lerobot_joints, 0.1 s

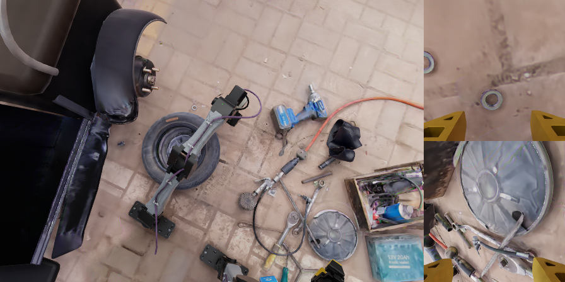R joints -73 96 72 -48 -38 29, 204 -490 156, 66 -6 -75, -74 7 -67, 51. L joints -7 151 146 -72 0 0, 550 109 63, 22 -4 -97, -12 -99 1, 40. Camera 197 -24 1295, 17 12 -98, 50 -86 -1
{"right_j1.pos": -72.9, "right_j2.pos": 96.0, "right_j3.pos": 72.3, "right_j4.pos": -47.6, "right_j5.pos": -38.1, "right_j6.pos": 29.0, "right_grip.pos": 54, "left_j1.pos": -6.9, "left_j2.pos": 150.9, "left_j3.pos": 146.1, "left_j4.pos": -71.9, "left_j5.pos": 0.4, "left_j6.pos": 0.1, "left_grip.pos": 43}

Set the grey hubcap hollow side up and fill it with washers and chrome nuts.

{"right_j1.pos": -73.6, "right_j2.pos": 98.0, "right_j3.pos": 72.2, "right_j4.pos": -45.6, "right_j5.pos": -40.0, "right_j6.pos": 29.5, "right_grip.pos": 54, "left_j1.pos": -6.8, "left_j2.pos": 152.5, "left_j3.pos": 150.0, "left_j4.pos": -74.0, "left_j5.pos": 0.5, "left_j6.pos": 0.1, "left_grip.pos": 43}
